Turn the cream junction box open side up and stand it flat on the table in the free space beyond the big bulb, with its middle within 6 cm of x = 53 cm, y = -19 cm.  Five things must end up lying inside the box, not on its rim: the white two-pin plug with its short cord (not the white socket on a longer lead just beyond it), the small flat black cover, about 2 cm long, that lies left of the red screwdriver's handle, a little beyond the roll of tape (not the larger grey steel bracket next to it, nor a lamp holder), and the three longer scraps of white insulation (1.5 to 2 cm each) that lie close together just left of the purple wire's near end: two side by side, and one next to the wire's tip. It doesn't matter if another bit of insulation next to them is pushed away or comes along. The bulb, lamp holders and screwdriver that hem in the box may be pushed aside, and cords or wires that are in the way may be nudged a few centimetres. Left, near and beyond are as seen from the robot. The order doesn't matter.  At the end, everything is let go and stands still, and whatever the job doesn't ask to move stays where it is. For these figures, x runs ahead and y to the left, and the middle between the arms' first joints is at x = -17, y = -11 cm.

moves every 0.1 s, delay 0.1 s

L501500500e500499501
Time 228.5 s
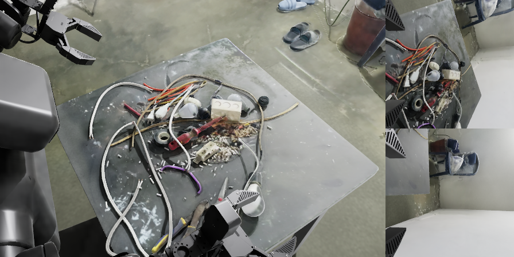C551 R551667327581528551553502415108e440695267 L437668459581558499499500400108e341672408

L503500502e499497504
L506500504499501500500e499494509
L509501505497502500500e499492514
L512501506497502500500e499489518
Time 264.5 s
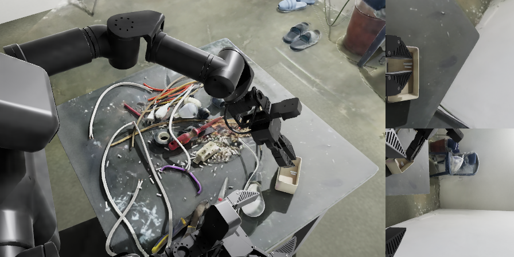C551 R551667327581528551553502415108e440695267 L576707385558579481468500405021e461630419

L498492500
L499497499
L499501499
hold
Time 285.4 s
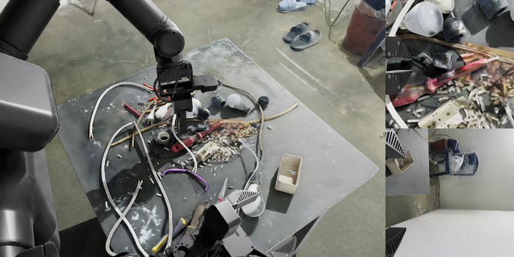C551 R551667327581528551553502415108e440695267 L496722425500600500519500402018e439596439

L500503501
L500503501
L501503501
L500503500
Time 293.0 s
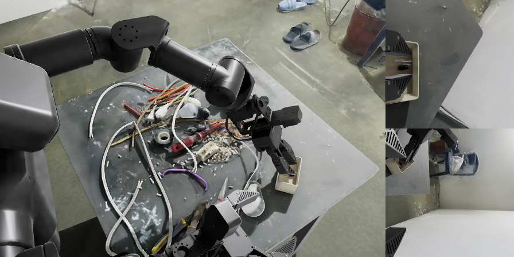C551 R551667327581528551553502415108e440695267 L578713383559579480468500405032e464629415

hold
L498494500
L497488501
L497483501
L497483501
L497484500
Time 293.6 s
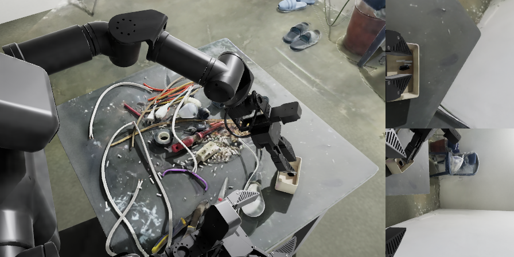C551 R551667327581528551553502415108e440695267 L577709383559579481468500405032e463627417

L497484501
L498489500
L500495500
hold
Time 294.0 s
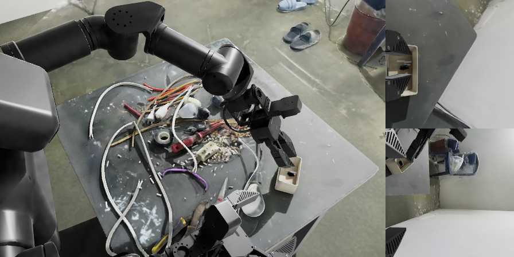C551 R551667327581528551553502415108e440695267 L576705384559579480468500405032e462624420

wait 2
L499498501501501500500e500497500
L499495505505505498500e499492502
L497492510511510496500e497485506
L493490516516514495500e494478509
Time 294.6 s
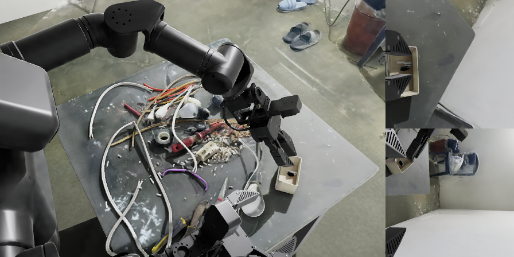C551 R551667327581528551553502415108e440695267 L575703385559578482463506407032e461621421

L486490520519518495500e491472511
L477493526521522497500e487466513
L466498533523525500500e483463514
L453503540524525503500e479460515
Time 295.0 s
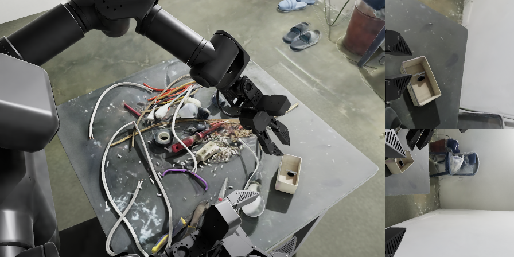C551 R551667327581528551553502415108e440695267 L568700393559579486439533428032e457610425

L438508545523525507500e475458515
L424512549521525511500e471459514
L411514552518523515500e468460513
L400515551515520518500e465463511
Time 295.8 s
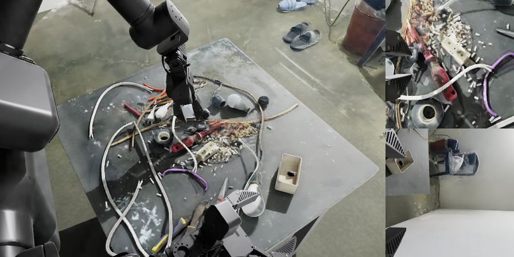C551 R551667327581528551553502415108e440695267 L498709429519598500402519500032e433581435

L423500512501508514500e474485503
L443499506500505510500e480489502
L466499501499503506500e488494501
L487500501e495498501
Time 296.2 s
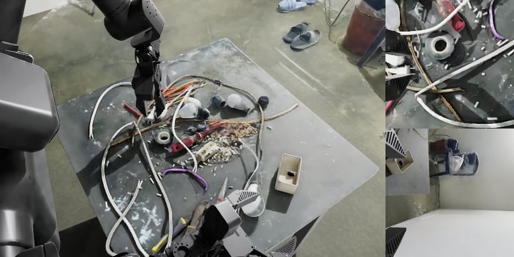C551 R551667327581528551553502415108e440695267 L470709434501600500401501511032e423575436

L497500500
hold
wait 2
L498505497
L499511495500499500500
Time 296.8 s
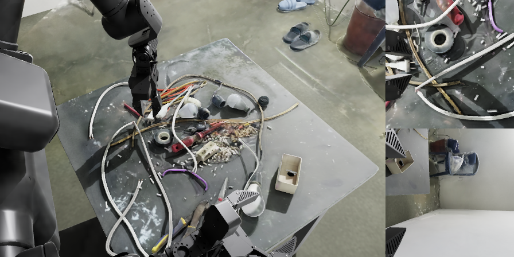C551 R551667327581528551553502415108e440695267 L469710434500600500401500511032e423575436

L499514494
L499513493
L500513496
L500512498
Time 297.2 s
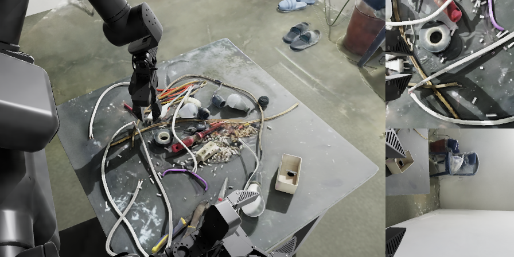C551 R551667327581528551553502415108e440695267 L468714432500600500401500510032e425578437

L500511500
L501510500
L501509500
L501508500
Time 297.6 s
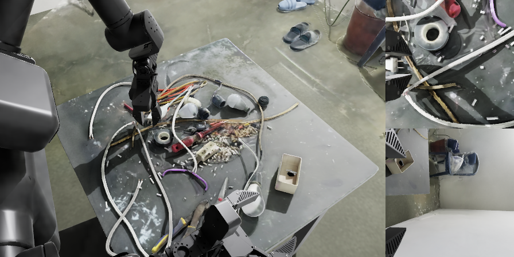C551 R551667327581528551553502415108e440695267 L468719432500600500401500510032e428580438

L501507501
L502506501
L502506500
L501504500
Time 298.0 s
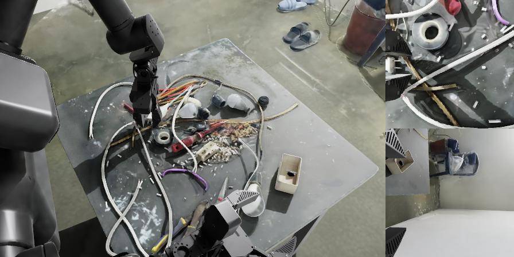C551 R551667327581528551553502415108e440695267 L468721432500600500401500510032e429582438

L501502502
L502501504
L501501505
L500501505
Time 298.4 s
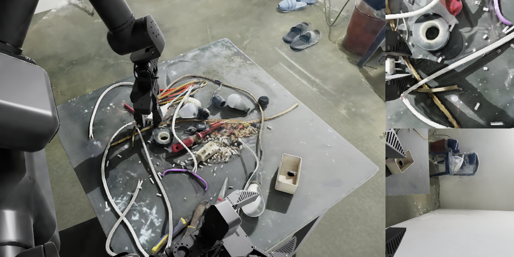C551 R551667327581528551553502415108e440695267 L468722433500600500401500511032e430583438

L500500504
L500500502
L500500503
L500500503
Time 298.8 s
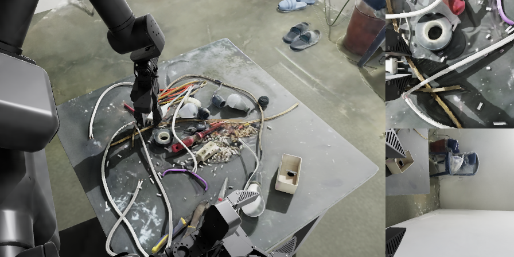C551 R551667327581528551553502415108e440695267 L468722434500600500401500510032e429583439

L501500504
L501500503
L500501504
L500501503
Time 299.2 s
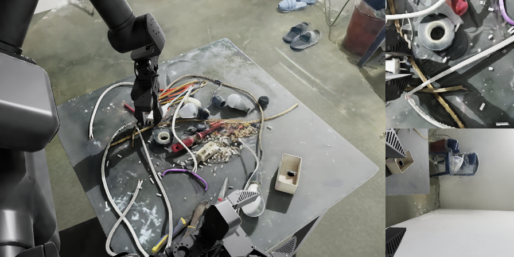C551 R551667327581528551553502415108e440695267 L469722435500600500401500510032e429583439

L500501503
L500500503
L500500503
L500500503
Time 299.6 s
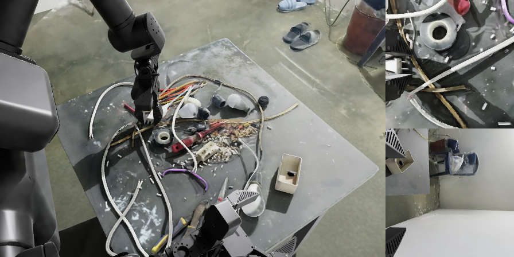C551 R551667327581528551553502415108e440695267 L469722436500600500401500510032e429583439

L500500503
L500501502
hold
hold
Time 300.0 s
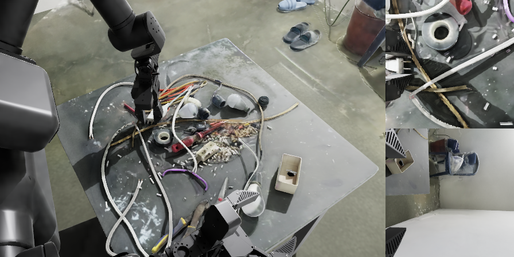C551 R551667327581528551553502415108e440695267 L469722436500600500401500510032e429584440

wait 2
L500500501500499500492
L500500500500499500492
L500500500500500500484
L500500500500500500484
L500500500500500500484
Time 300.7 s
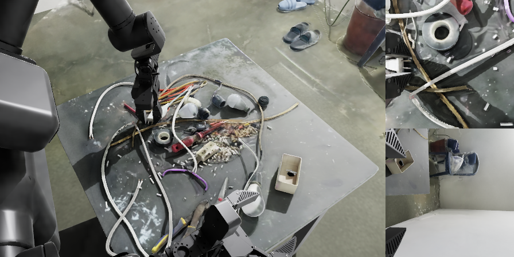C551 R551667327581528551553502415108e440695267 L469722436500600500401500510027e429584440

L500500500500500500492
L500500500500500500492
L500498500500500500492
L500496499
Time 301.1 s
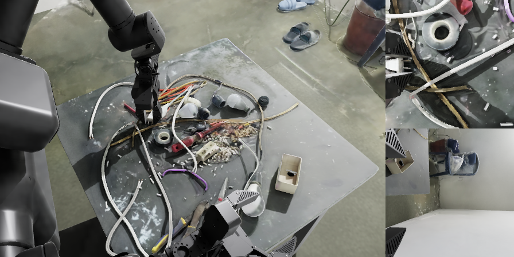C551 R551667327581528551553502415108e440695267 L469722437500600500400500510027e429584440

L499494493497500500490
L498493488494500501490
L499496492496500501490
L501496493496500500490
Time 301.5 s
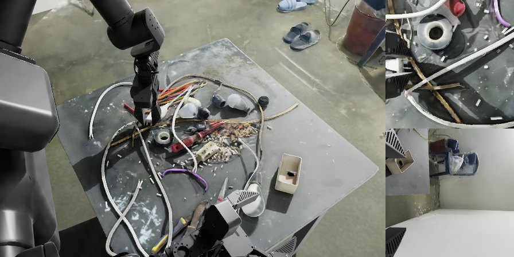C551 R551667327581528551553502415108e440695267 L468720434499600495401499510027e427583441

L500494488493500500490
L500493487491499500490
L501495492494499500490
L501492495492500501490
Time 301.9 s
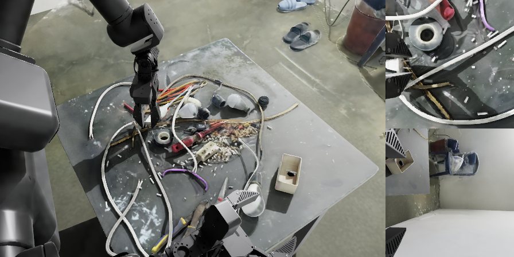C551 R551667327581528551553502415108e440695267 L468718429498599485400500510027e424585443

L500488494488500501490
L502491498490499500490
L501491501501499500490
L501488501510500499490
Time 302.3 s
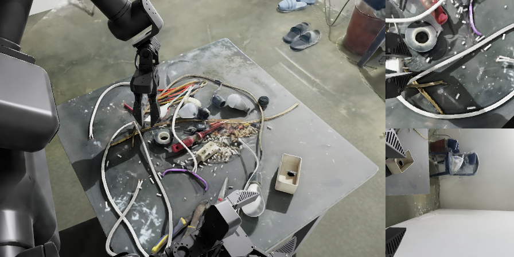C551 R551667327581528551553502415108e440695267 L467715428497597474400499510027e421587446

L501483498512501498490
L499490498507500499490
L499490499507500499490
L500488501511500499490
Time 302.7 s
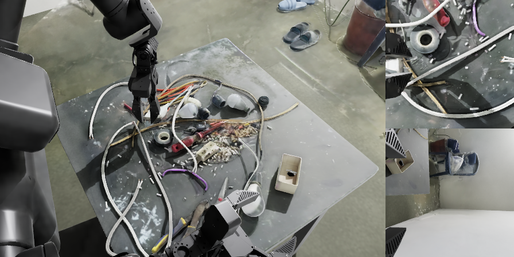C551 R551667327581528551553502415108e440695267 L468710428499599488400500509027e421578439

L501484499512501499490
L500490497507501499490
L500496498
hold
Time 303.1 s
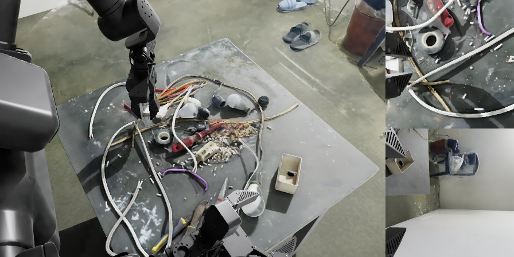C551 R551667327581528551553502415108e440695267 L468706428500600500400500510027e422571433

hold
hold
L504500500500501500490e502501500
L514501502502503499490e508504499
L529502504505507498490e516507498
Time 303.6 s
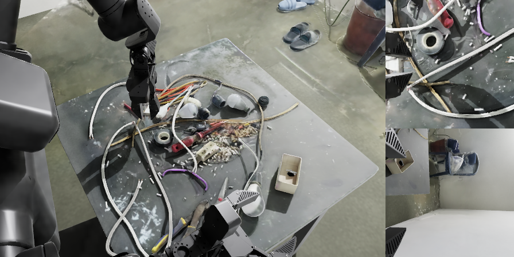C551 R551667327581528551553502415108e440695267 L470706428501600501401501511027e424572432

L544502502506510496490e523511497
L559502496507512494490e529516495
L571502489507513493490e534520494
L581502476505514491490e537526492
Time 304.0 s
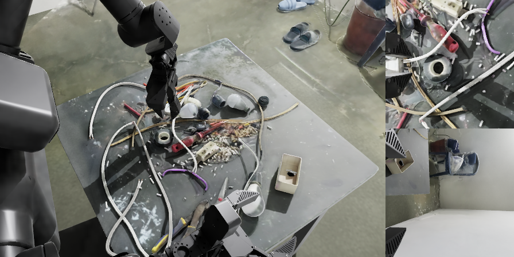C551 R551667327581528551553502415108e440695267 L489706428508599510403505525027e432577431

L588501465504513489490e538530491
L590499452502511488490e538535489
L590496441499509487490e537539487
L585493435495506486490e534542486
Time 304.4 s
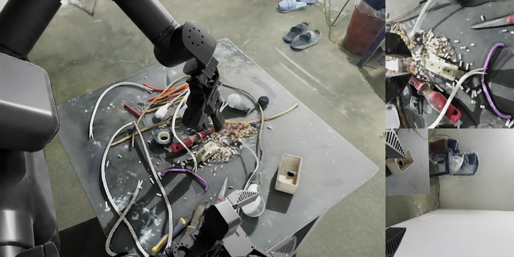C551 R551667327581528551553502415108e440695267 L525706413526596513411518543027e447589426

L578491434492502486490e530543485
L569489438491499488490e526545483
L559490445489496490490e522545483
L550492456487492492490e517543483
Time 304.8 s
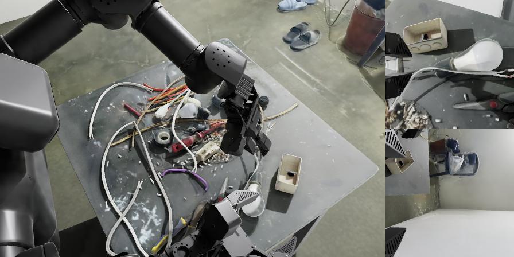C551 R551667327581528551553502415108e440695267 L559701385545589502418541541027e460609419

L540496469488490494490e513540484
L530501479488489496490e509536485
L521505487489489499490e506531487
L515507494491490500490e504526488
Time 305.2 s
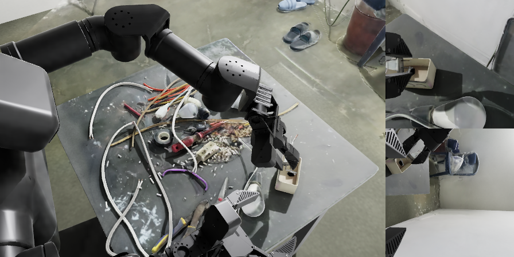C551 R551667327581528551553502415108e440695267 L571700377551586496417550523027e464622414

L510508496493492500490e502519492
L504506499496496501490e501511495
L501503499e500504498
hold
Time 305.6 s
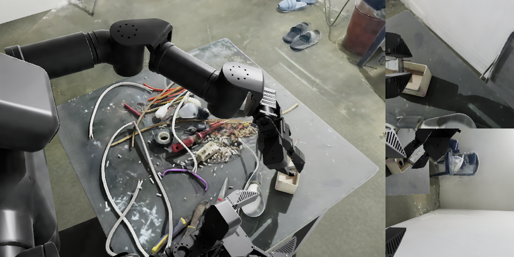C551 R551667327581528551553502415108e440695267 L575702376551586493415551512027e465629410

hold
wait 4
L500505500e500504500
L500514500e500511498
L500518500e500513497
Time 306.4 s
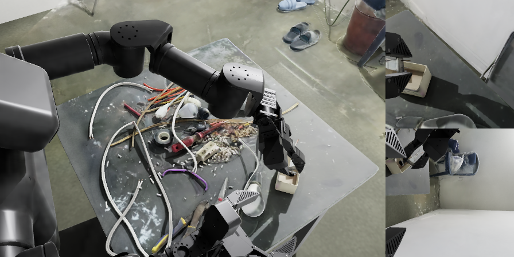C551 R551667327581528551553502415108e440695267 L575704375551586493415551512027e465630410

L500510500e500507499
L500502500
hold
hold
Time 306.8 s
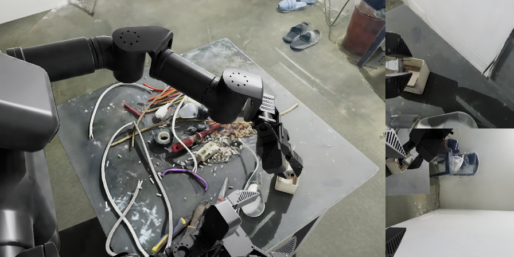C551 R551667327581528551553502415108e440695267 L575707375551586493415551512027e465633409

L501499502
L501499502
hold
L501499500500499500514
L500499500
hold
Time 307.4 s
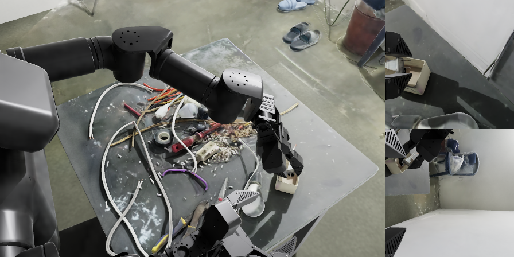C551 R551667327581528551553502415108e440695267 L575707376551586494415551511032e465633409

L500500500500500500495
L500500501500500500492
L500500501500500500494
hold
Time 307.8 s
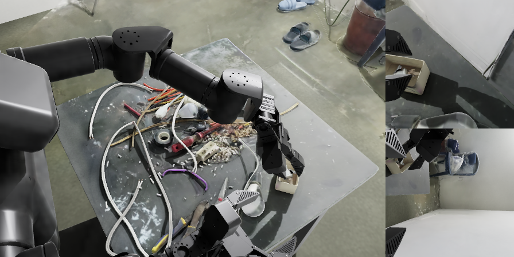C551 R551667327581528551553502415108e440695267 L575707375551586493415551511032e465632409

hold
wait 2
L500494500
L500488500
L500485499
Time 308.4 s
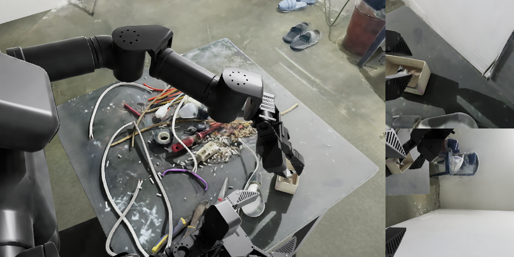C551 R551667327581528551553502415108e440695267 L575706376551586493415551511032e465632410

L500489499
L497490499
L494489500
L493486499
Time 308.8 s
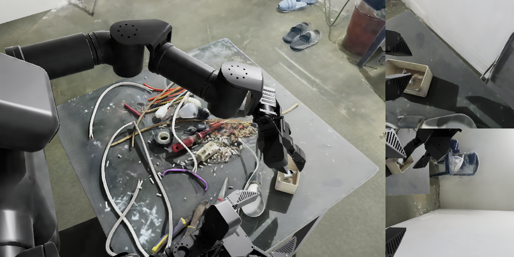C551 R551667327581528551553502415108e440695267 L574700376551586494415551511032e465629412

L493486498
L494488498
L494489498e496500508
L493488499e496500509
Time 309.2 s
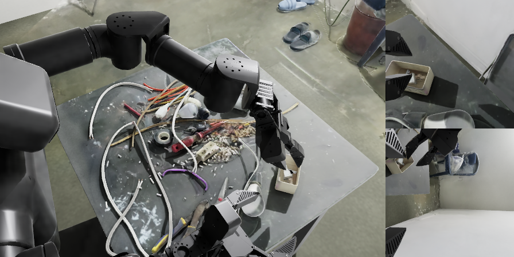C551 R551667327581528551553502415108e440695267 L572695376551586494415551512032e463626416

L493488498
L493487499
L494488499
L497494498
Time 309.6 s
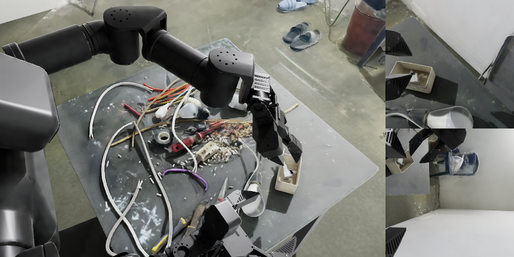C551 R551667327581528551553502415108e440695267 L569691376551586494415551511032e462625418

L499498498
hold
hold
hold
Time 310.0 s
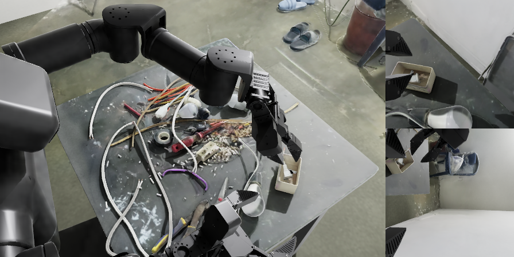C551 R551667327581528551553502415108e440695267 L569690376551586494415551511032e462624419

hold
hold
hold
hold
